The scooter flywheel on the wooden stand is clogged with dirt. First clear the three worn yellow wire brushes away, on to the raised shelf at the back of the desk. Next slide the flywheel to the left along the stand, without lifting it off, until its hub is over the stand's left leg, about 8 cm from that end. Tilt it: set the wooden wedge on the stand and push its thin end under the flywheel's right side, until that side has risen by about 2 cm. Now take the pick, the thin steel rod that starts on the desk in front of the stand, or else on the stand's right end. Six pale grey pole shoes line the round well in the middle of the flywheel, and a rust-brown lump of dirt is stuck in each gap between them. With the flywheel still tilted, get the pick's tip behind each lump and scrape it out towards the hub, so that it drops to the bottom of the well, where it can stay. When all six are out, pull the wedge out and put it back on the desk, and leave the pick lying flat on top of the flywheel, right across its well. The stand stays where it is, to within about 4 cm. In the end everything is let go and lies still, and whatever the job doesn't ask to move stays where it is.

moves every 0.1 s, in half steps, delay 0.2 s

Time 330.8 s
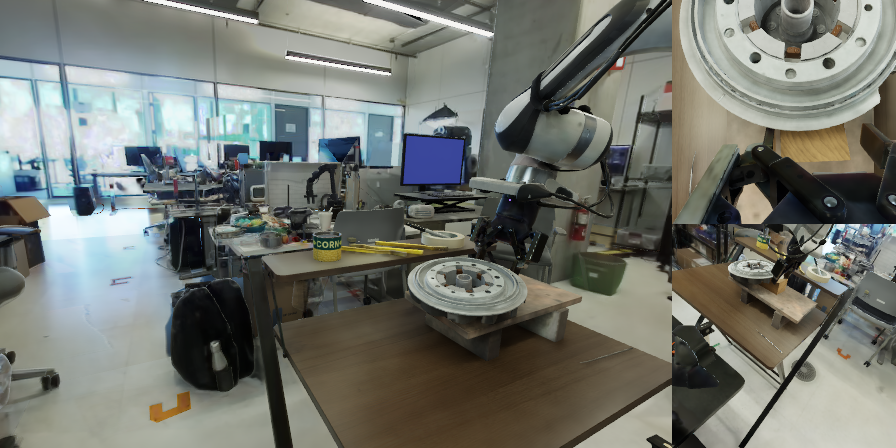C511 R585557414470595489453495588079e625437319

R610452431489522522500
R631486414487524528460
R641506406487524532460
R643512404489526534460
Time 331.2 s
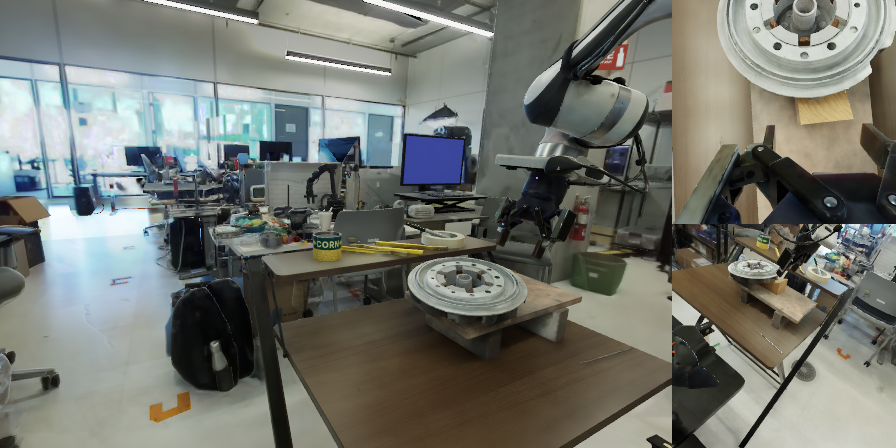C511 R597548411463592488461496592077e632428316

R639512404489526534460
R621522414491524532463
R606532425491522528472
R574560444495516522482
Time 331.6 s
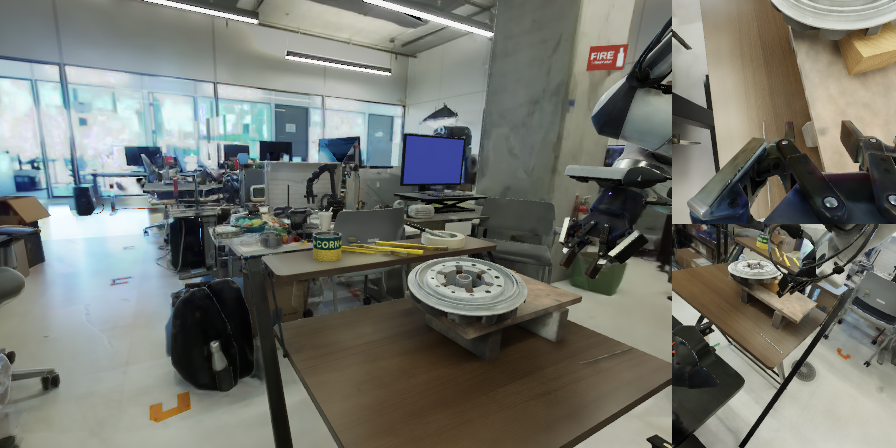C511 R620553399448585486474499596043e645424314

R549588463497512518491
R521610481500508512500
R502622496502504508500
R496602512504504504500
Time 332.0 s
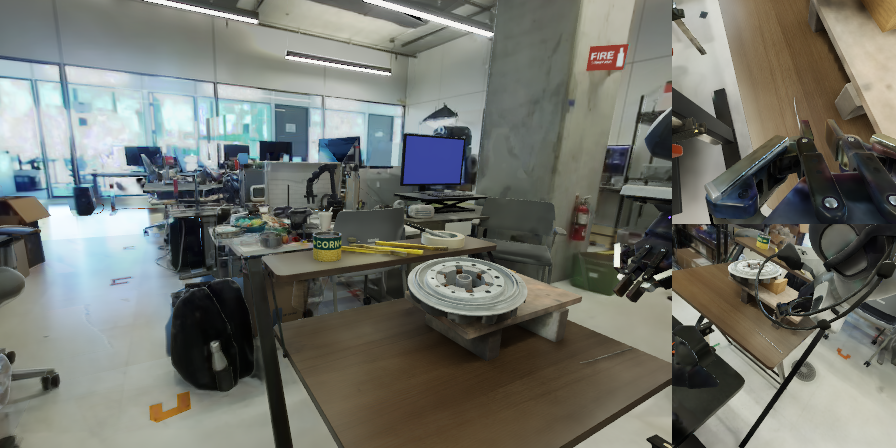C511 R634561389439578487481502598019e654426315

R497580524506504500500
R501548530508504500500
R507524530508504498500
R509510530510504498500
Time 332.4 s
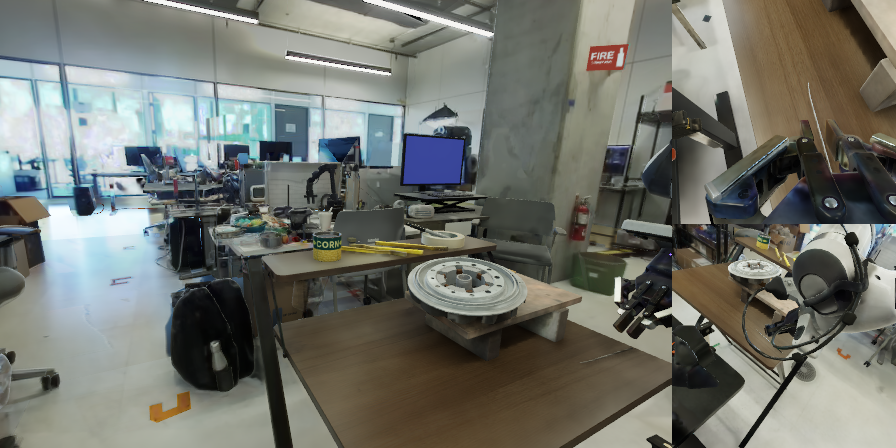C511 R633575386437576485481504598019e655434320

R509504526508504498500
R509504522508504498500
R507506520508504500500
R506506516506504500500
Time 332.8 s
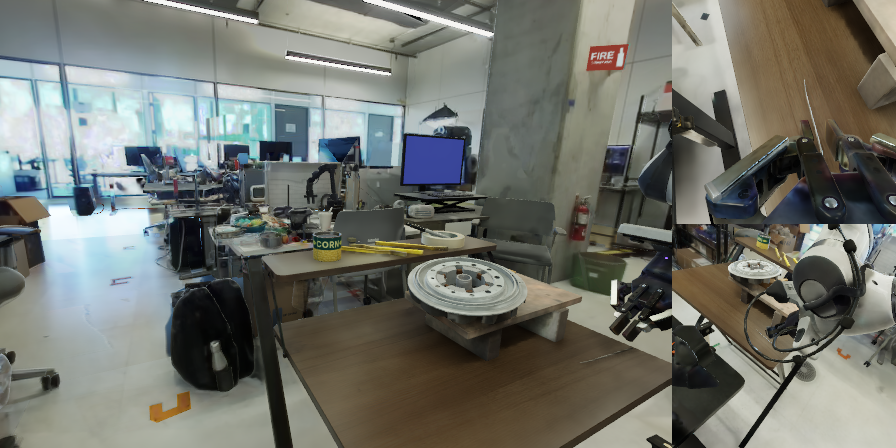C511 R633577387437576485481503598019e656436321

R504506510
R504506504
R504504502
hold
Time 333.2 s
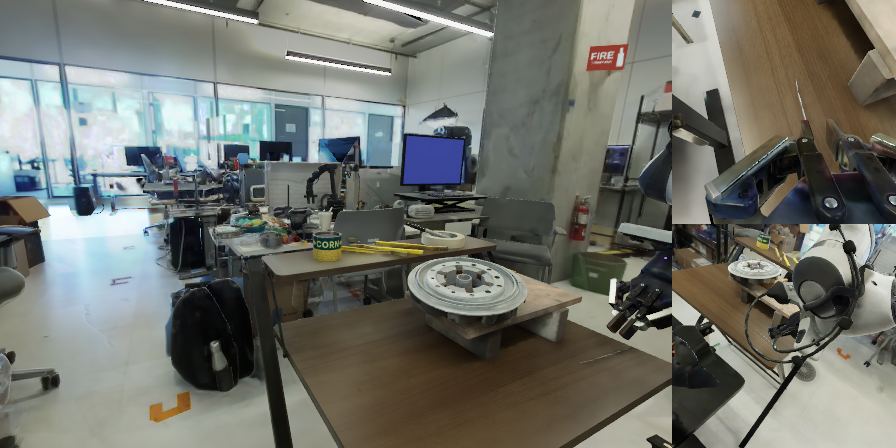C511 R634577390436576489483501599019e656437321

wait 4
R492502494
R484506492
R462516485500504500500
R441524480
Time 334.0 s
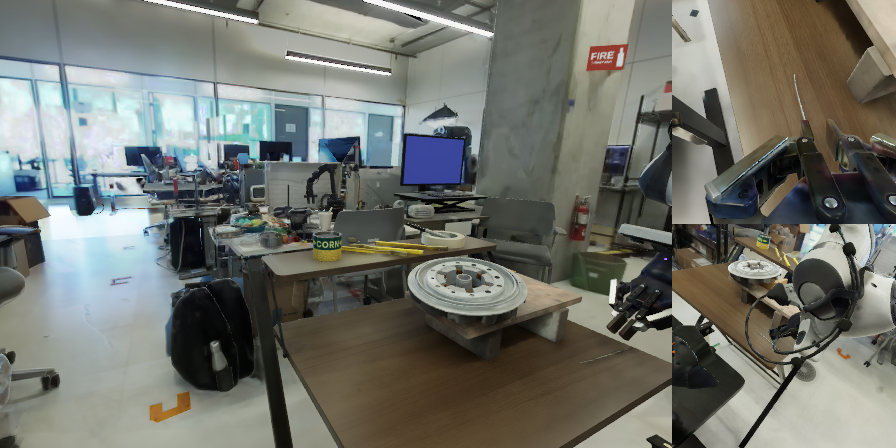C511 R634578390436576489484500599019e656437321

R427530472500506498500
R423534466500506496500
R439532470
R457530473
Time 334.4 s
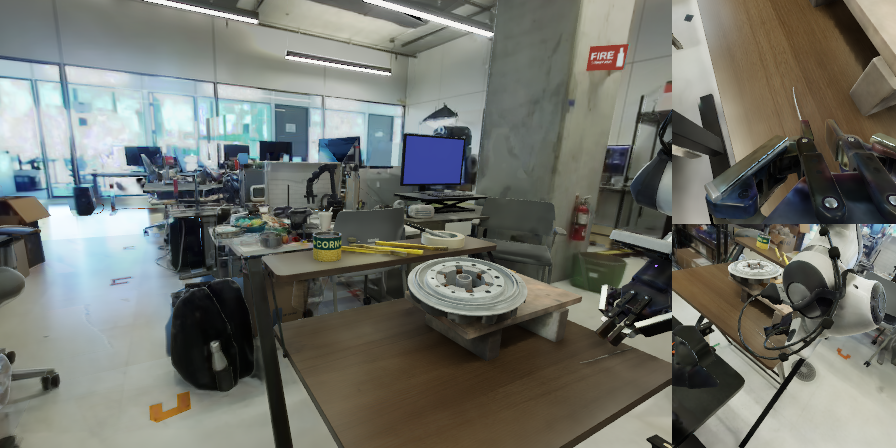C511 R627581389435576491486500599019e654438322

R477524481
R490522486
R494518488
R494516492
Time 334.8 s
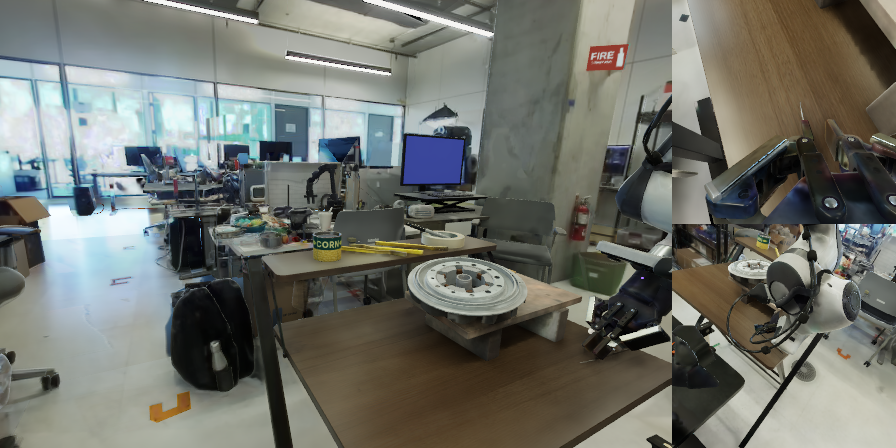C511 R621586387436577492488500599019e651440323

R492510494
R492510496
R492510496
R492510496
R492510496
R492510496
R494510494
R494510494
R494510494
R494510494
R494506494500500500480
R494502494500500500480
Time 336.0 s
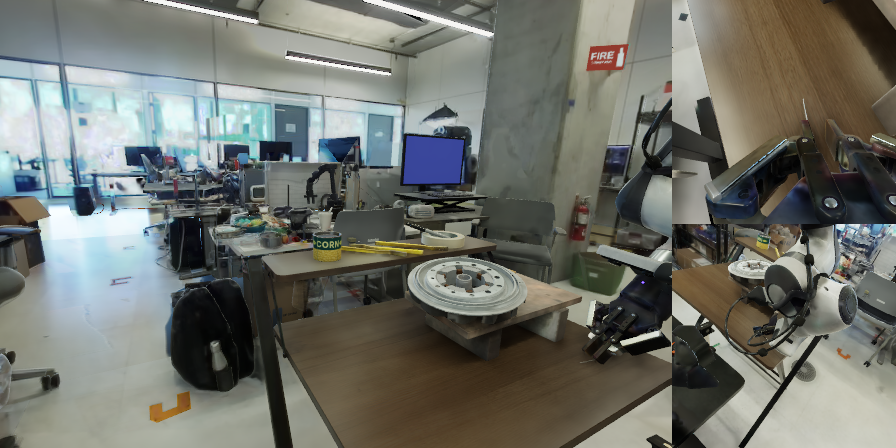C511 R621587386436577492488500599019e651440323

R496502494500500500484
R498502494500500500493
R498502494
R498502494
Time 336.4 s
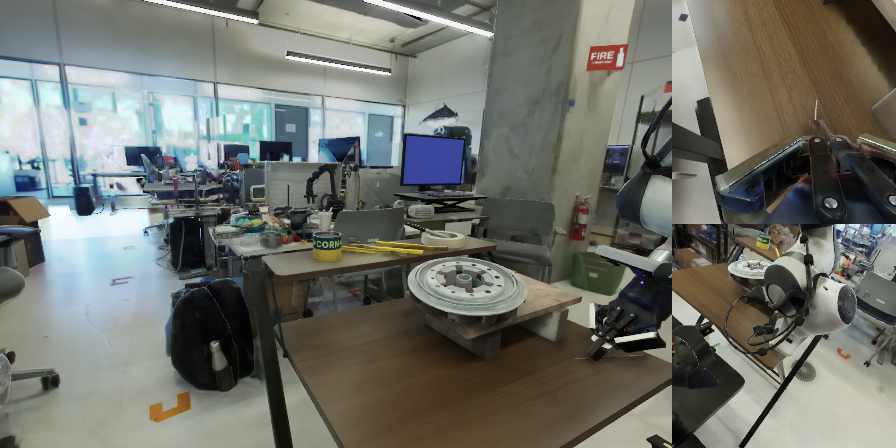C511 R621587386436577492488500599002e651440323

R498502494
R498502494
R498502494
R500502494
R500488494
R500474494
R500442496502494496498
R502412500506488494498
R504392506516468488498
R506382510523450481498
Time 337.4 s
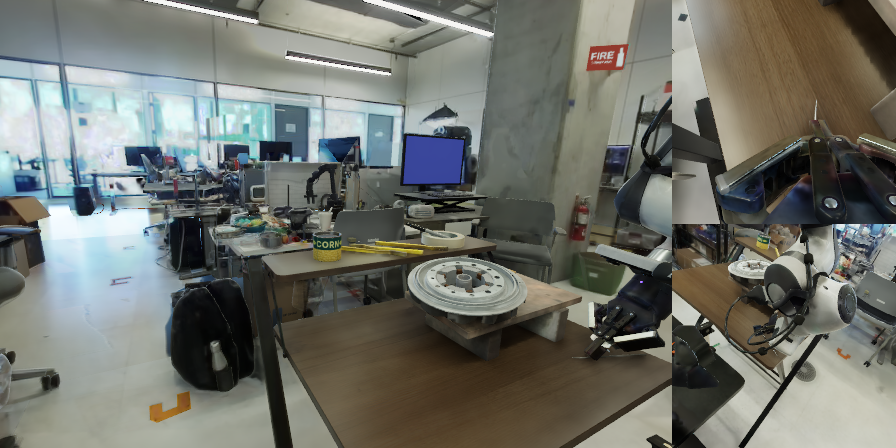C511 R620586387436577493487499599002e651439323

R508396512531428475498
R512414514537416469498
R517432518543408465498
R521444523545404465498
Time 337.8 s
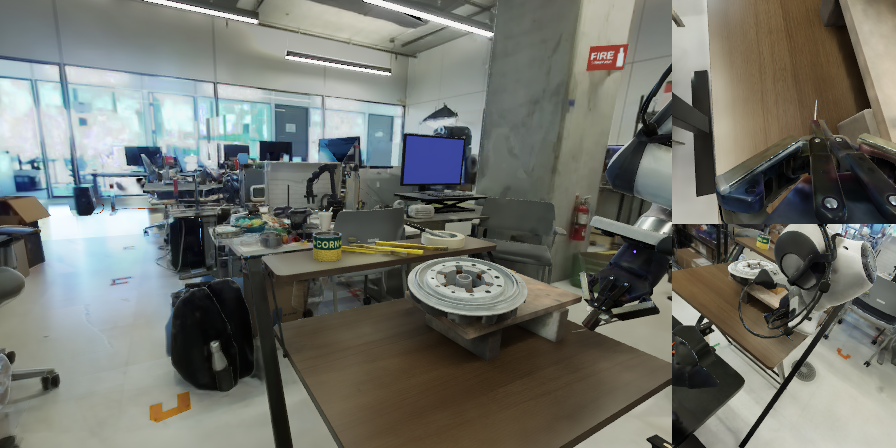C511 R620574391445583489463487592002e648432319

R523448527547402463498
R527448531547402463498
R529446531547402463498
R529444529547402463498
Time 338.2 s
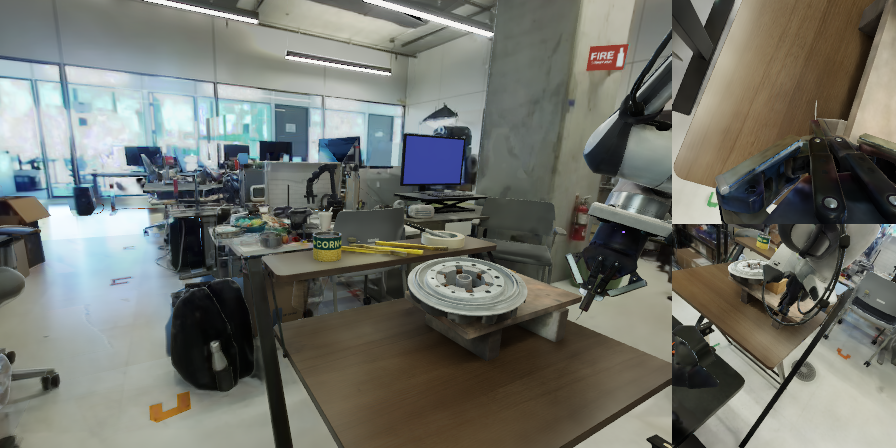C511 R621568397465593489423478559002e642427316

R529442527545400463498
R529440525545400463498
R529440523535400461498
R531440523525400459498
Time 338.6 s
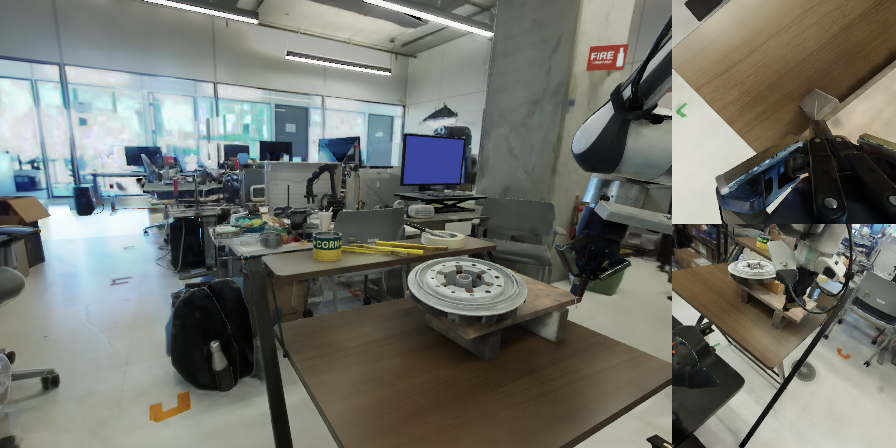C511 R623564405484599502402484509002e637424314

R531438523509400454498
R529438529498400450498
R529438533488402446498
R529438539482402443498
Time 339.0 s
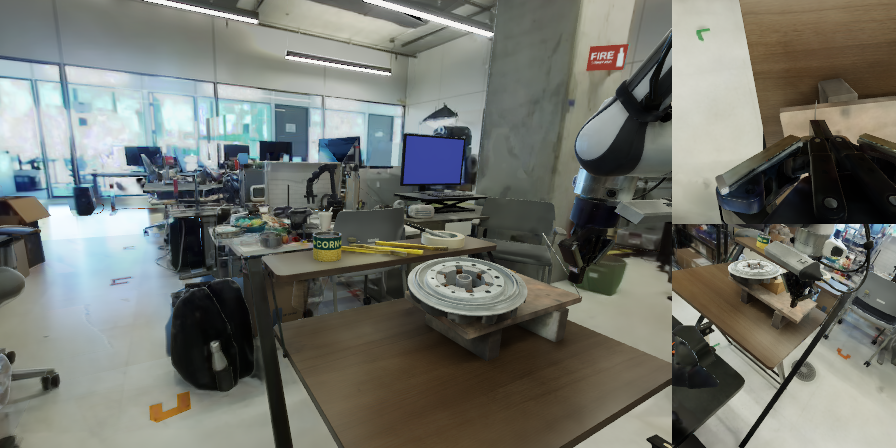C511 R625559409500599511409504458002e634422312

R531438545480404439498
R534444553480404437498
R534448555480404435498
R536450559480406435498
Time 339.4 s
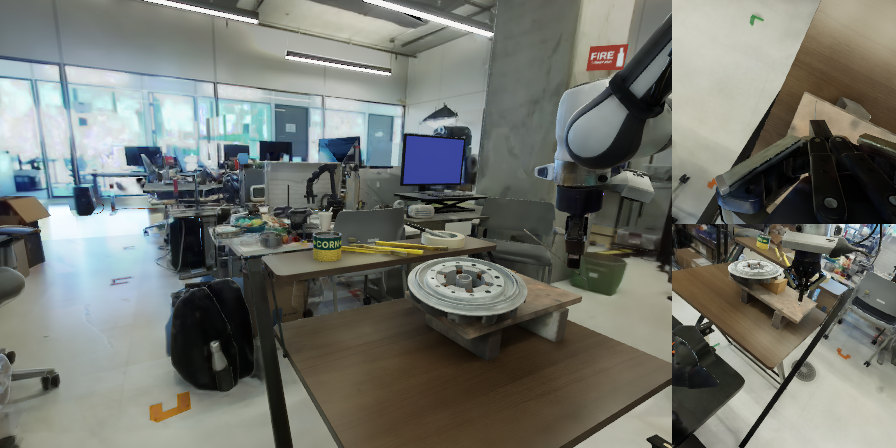C511 R626552413520598510446519418002e630422311

R536450559480406435498
R536446561482406435498
R536460557484414438498
R534476553486422442498
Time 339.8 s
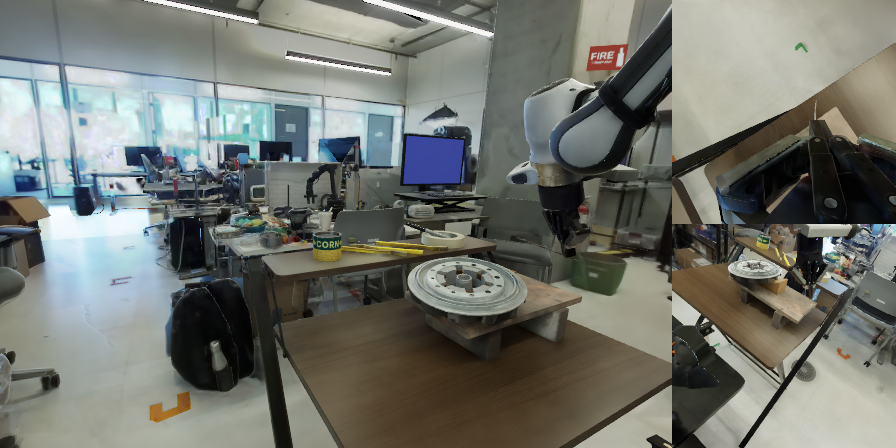C511 R627548420540590517499519402002e625425312

R531518543491442454498
R525554539495458466498
R521578535499476478498
R519586533504486484498
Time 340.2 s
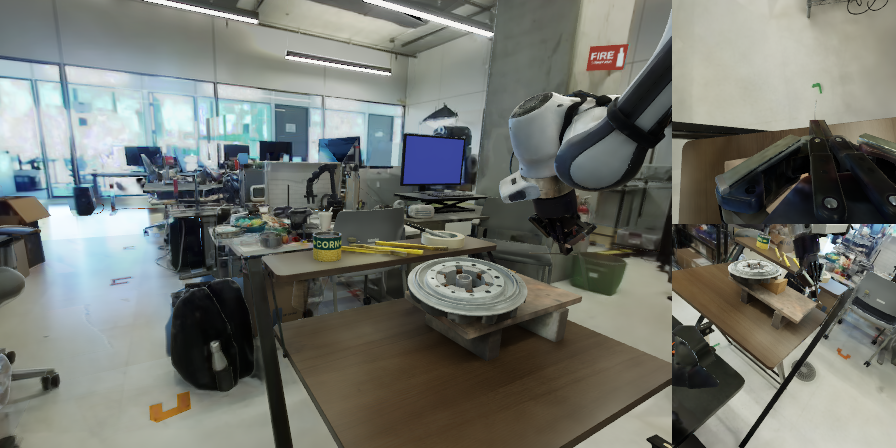C511 R629550424551581527539506408002e621428313

R517562535506494488498
R515534536510498490498
R513504538512500492498
R511482536512500492498
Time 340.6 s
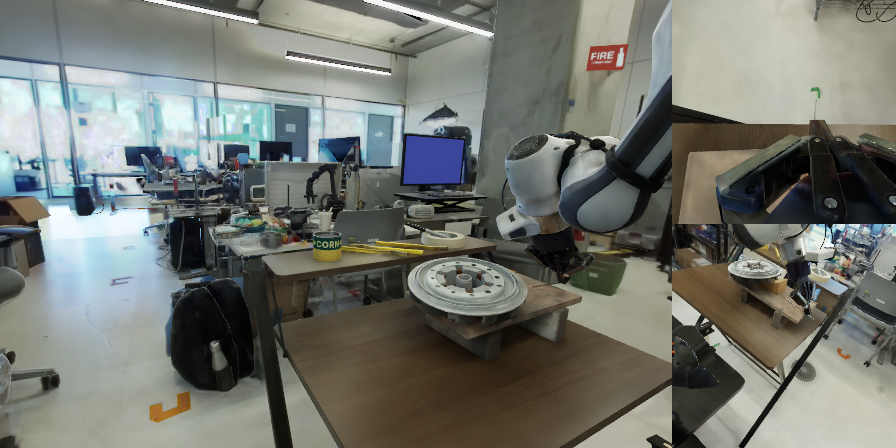C511 R630566423553580528547500412002e619437317

R511482532512502494498
R511482528510502494498
R513480528510502494498
R513480526510502494498
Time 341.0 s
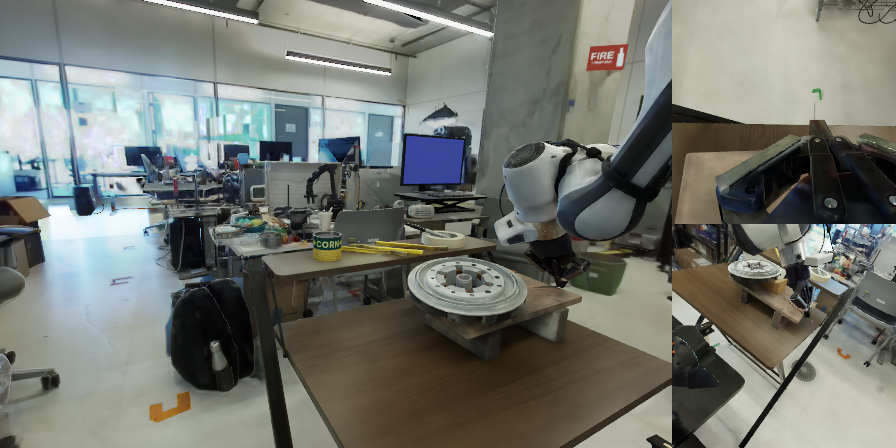C511 R630567425553580529548500412002e618440318

R513480526510502494498
R511482522508502494498
R506484514506502496498
R504488506
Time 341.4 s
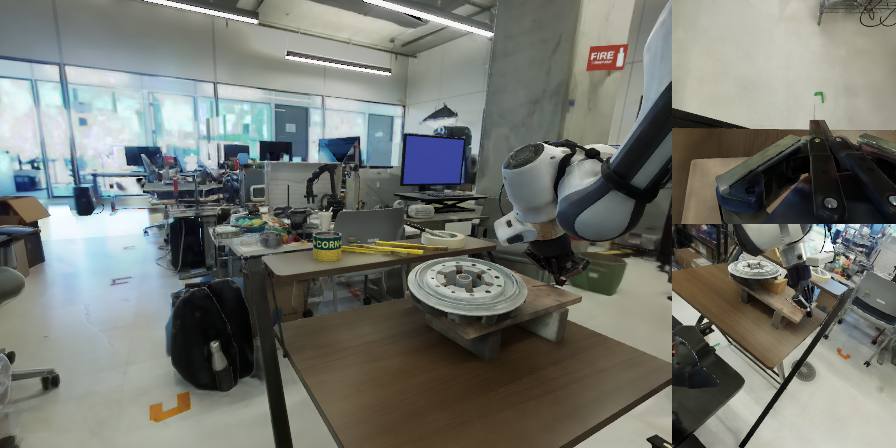C511 R631567427554578531547502412002e618441319

R502492500
R502496496
R502498496
R504498494
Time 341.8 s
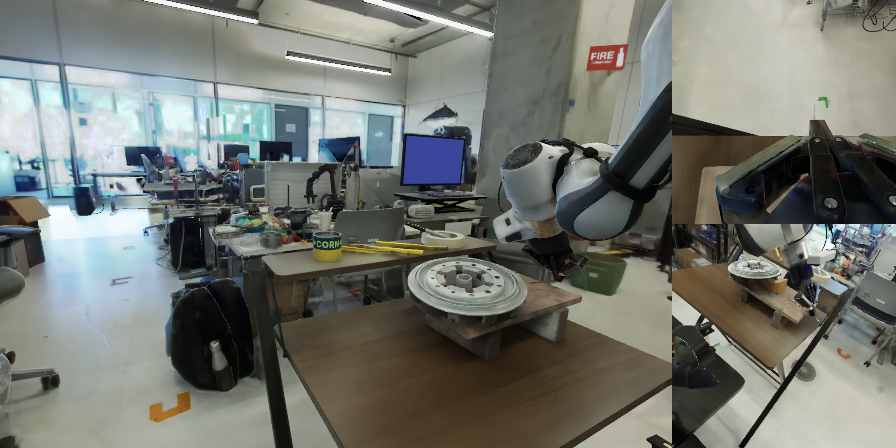C511 R632565429555577533547504412002e618441319

R504498494
R502498496
R502498496
R500498496
hold
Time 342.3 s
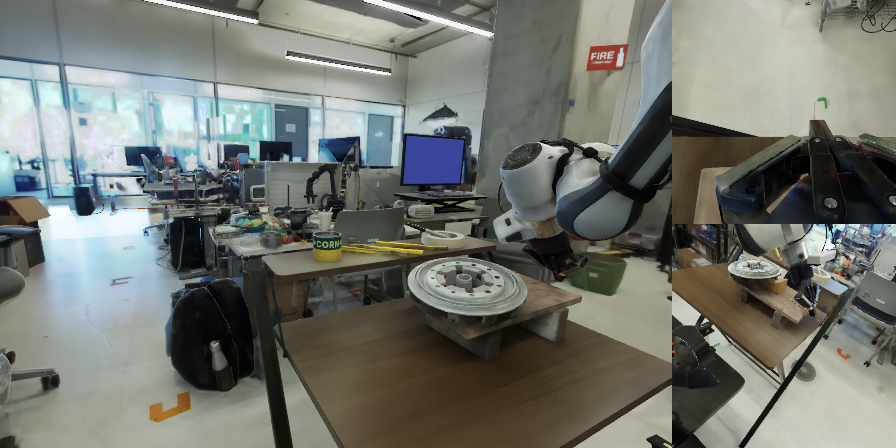C511 R632565428556577532547503412002e618441319

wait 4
R500504498
R500510498
R500510498500500500517
R500510498500500500517
R500510498500500500515
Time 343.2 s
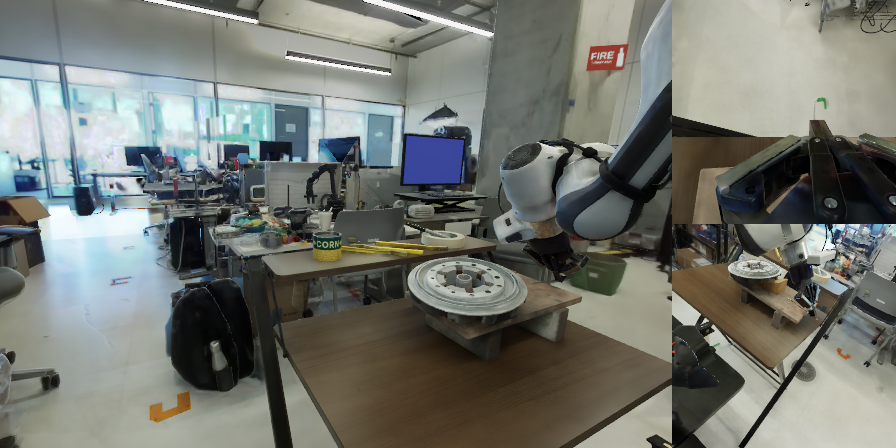C511 R632565428556577532547503412003e617441319

R500510498500500500506
R500510498
R500510498
R500508500
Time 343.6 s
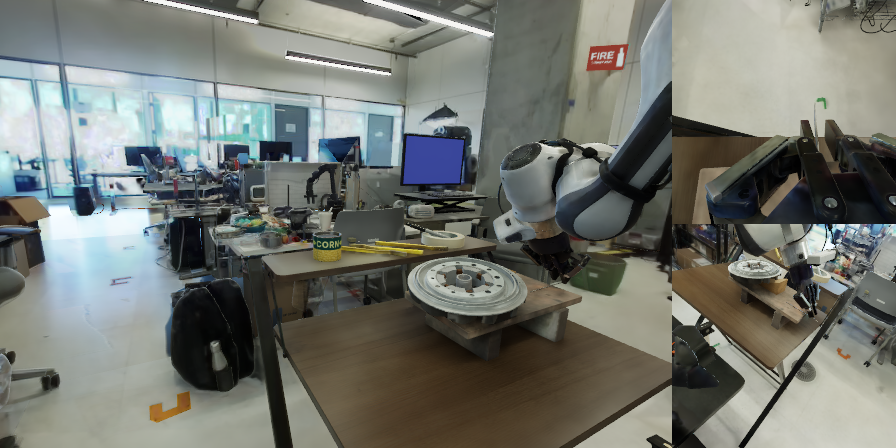C511 R632565428556577532547503412019e617441319

R498504500
hold
R498498504
R498498504
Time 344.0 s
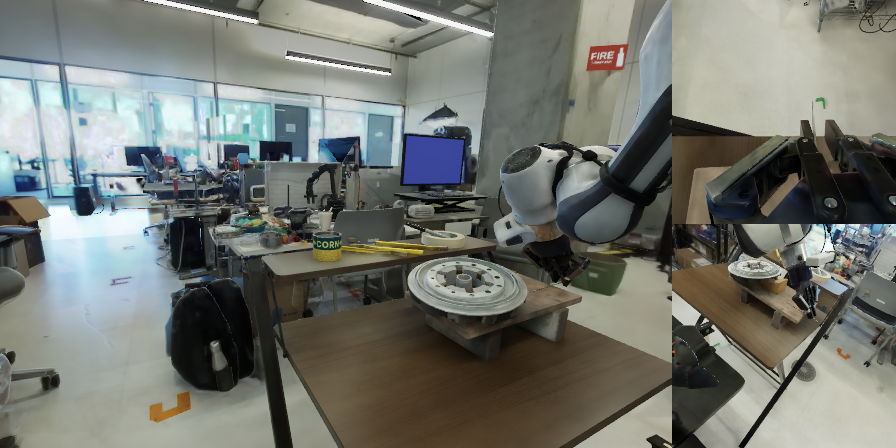C511 R632567428556576532547503412019e617442319

R500502504
R502504506502500498500
R504512508506500492500
R508520510508500488500
R508520512508500488500
R508518514506500488500
R508508514504500490500
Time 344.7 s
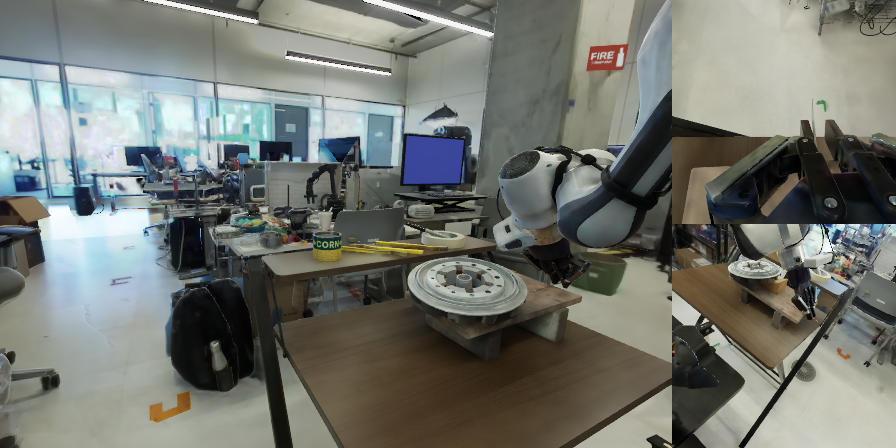C511 R632568427558575533547503412019e616443319

R508500514504500492500
R508496514504500494500
R506494512
R506496510
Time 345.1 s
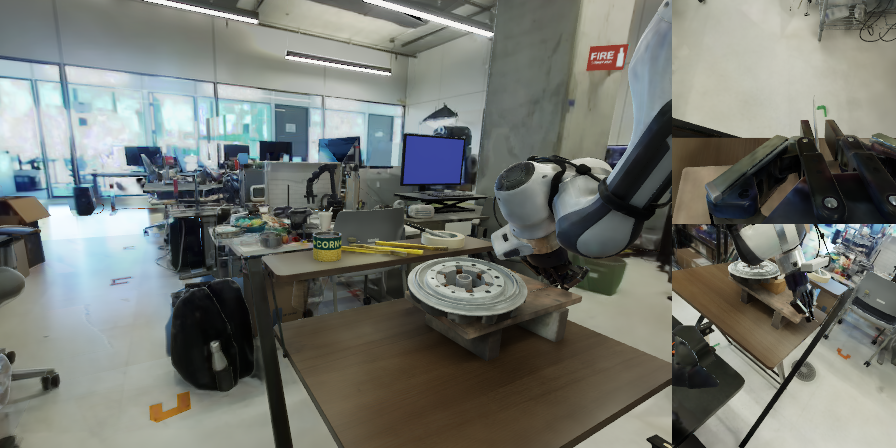C511 R633570428560572534547503412019e615446319

R506496508
R504498506
R502500504
hold
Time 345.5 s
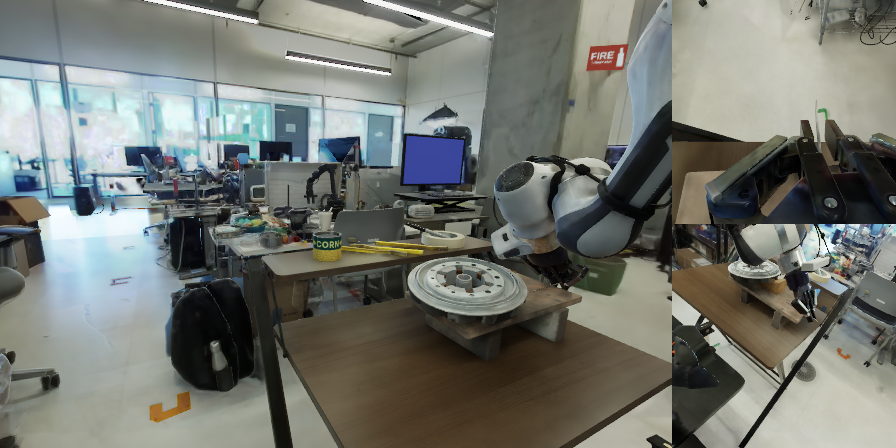C511 R633570429561571535547503412019e614446319

hold
hold
hold
R500500500500500500481
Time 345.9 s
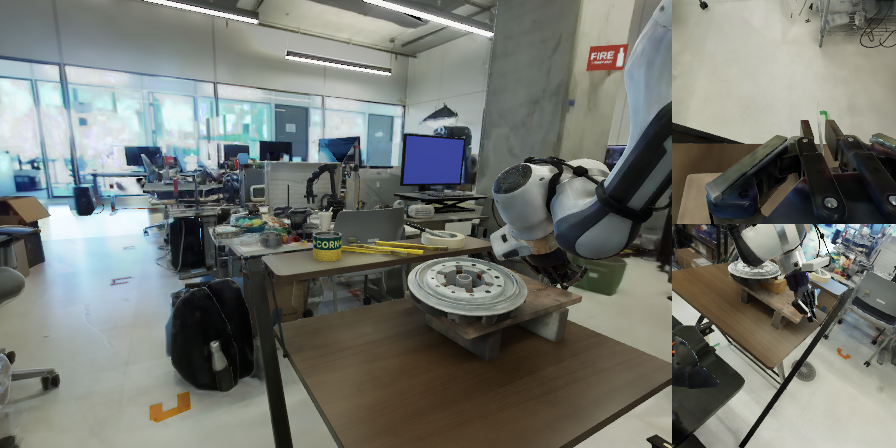C511 R633570429561571535547503412019e614447319

R500500500500500502481
R500500498500500502485
R500500498498500502494
hold
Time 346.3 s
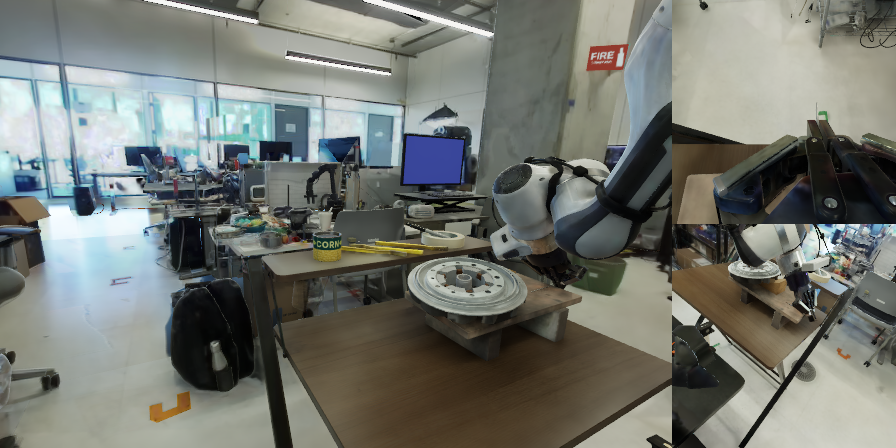C511 R633570429561570535547503412005e614447319

hold
hold
hold
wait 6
R496500498
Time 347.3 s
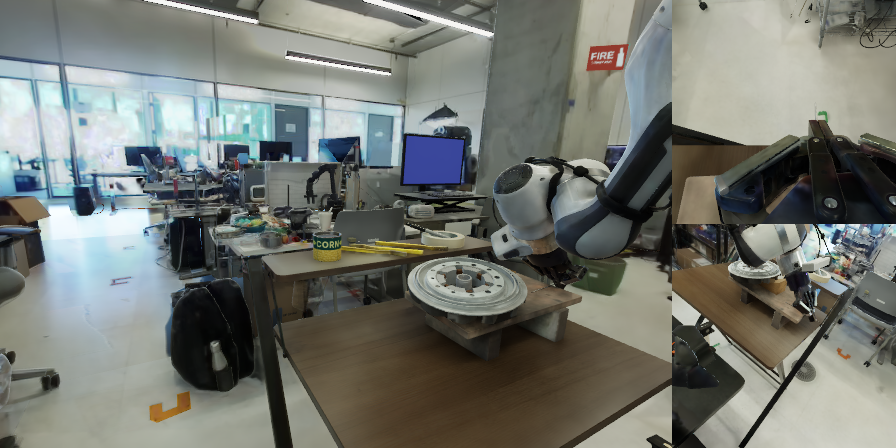C511 R634570429562570535547503412003e614447319

R496500498
hold
hold
hold
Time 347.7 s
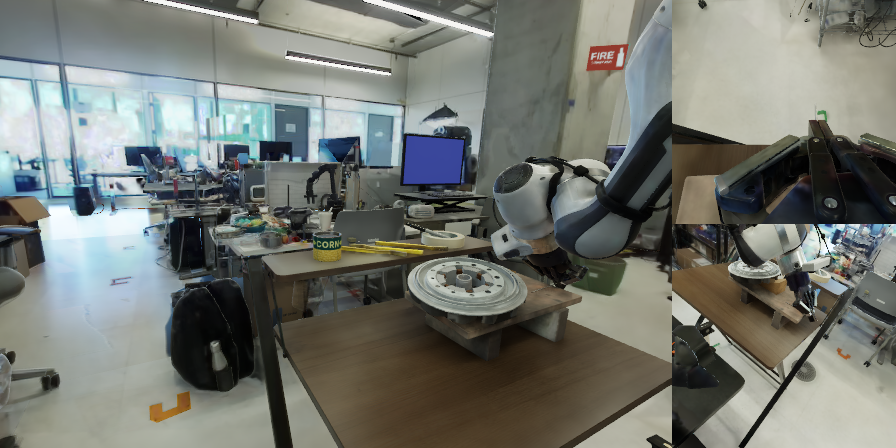C511 R634570429561571535547503412003e614447319

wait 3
R500486500
R500472500
R496438496
R494408490500502504497
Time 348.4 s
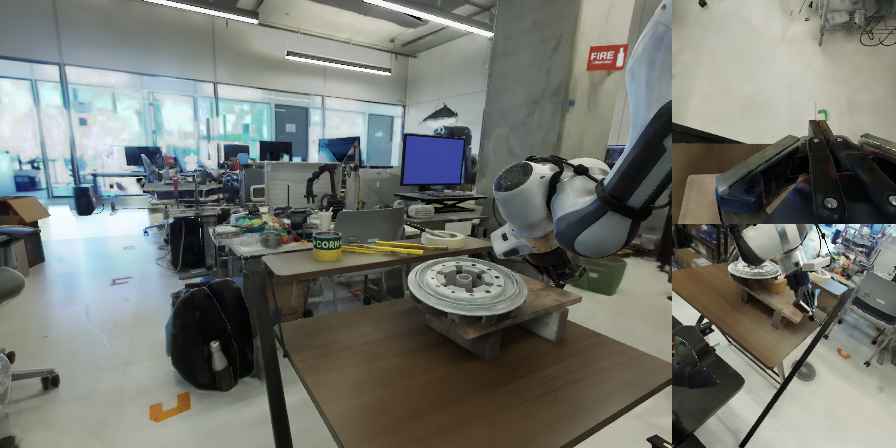C511 R633570429561571535547503412003e614447319

R471394471502506516497
R451388451503510528497
R414412423505516548497
R387436403508518564497
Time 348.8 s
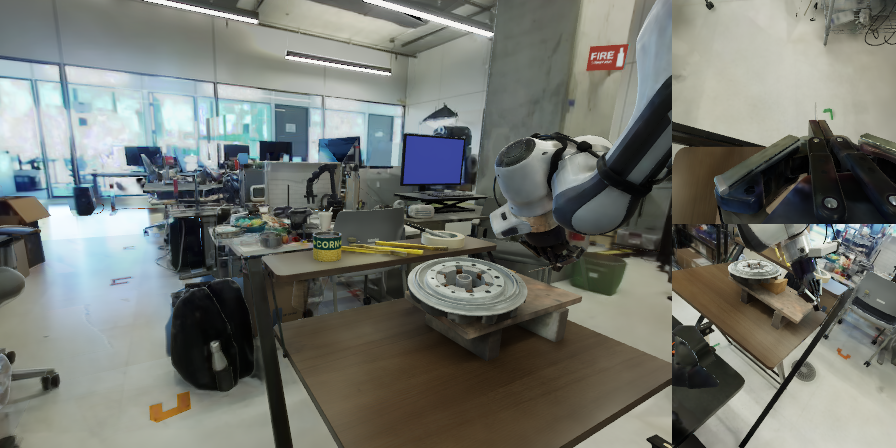C511 R631560432559572536547506412003e615440317

R369460388510520576497
R360474380511524584497
R360480374507528586497
R360480376501530586497
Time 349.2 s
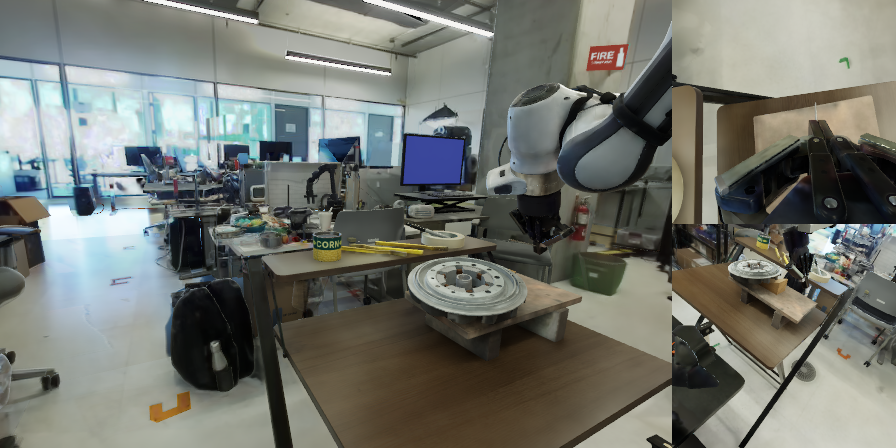C511 R611548422534586537535525410003e620424309

R362480378495532584497
R362480382489532584497
R364482386482532583497
R367484390480530581497
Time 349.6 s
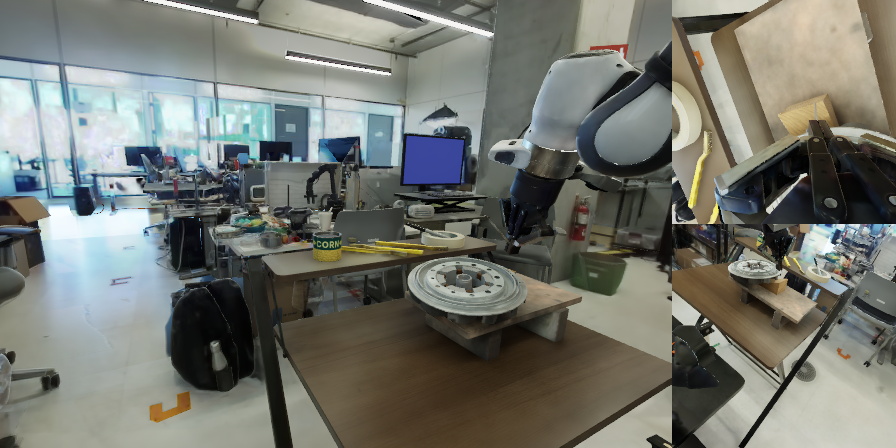C511 R590545409502593537513536408003e626415303

R385496405482526573497
R401512419484522565497
R430536444487518546497
R449552464489514534497
